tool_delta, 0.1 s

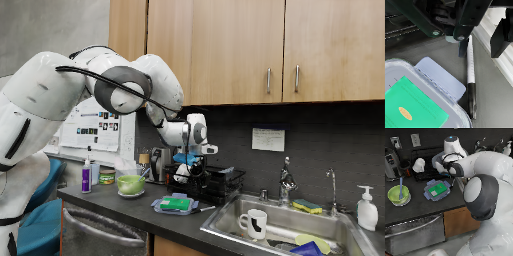R 49 274 852, 11 99 8, 54 1 -84, 29. Camera 504, 0 0 100, 100 -4 0

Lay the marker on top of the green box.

R503502509499500500501
